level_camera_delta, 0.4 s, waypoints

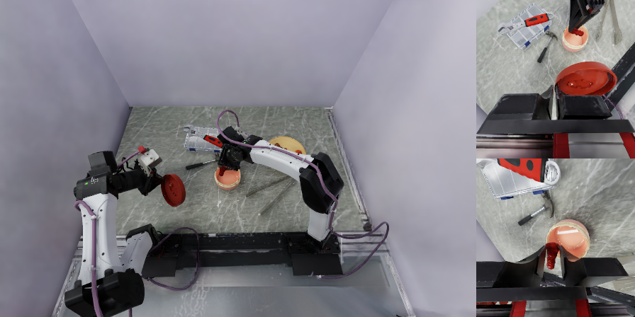R -41 758 424, -30 87 40, 91 39 -15, 30. L -257 666 314, 60 58 55, 68 -1 -73, 4. Camera 857, 2 85 52, 100 -2 0

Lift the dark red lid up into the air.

R497527506501499509494 L498502500500499501496
